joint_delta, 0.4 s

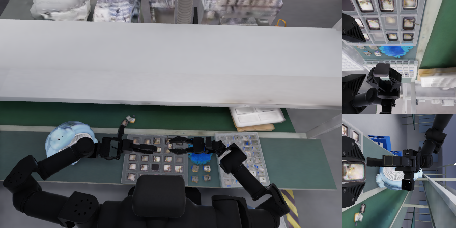R joints 4 -56 21 -118 -42 -2 55, 323 -41 176, 0 99 -14, 100 0 0, 39. L joints -68 80 -89 -125 147 37 3, 296 53 175, 0 -90 -43, 0 -43 90, 60. Camera 68 -34 1157, 41 0 -91, 3 -100 1

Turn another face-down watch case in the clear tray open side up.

R512392476394531634433490 L486521495356537403749491
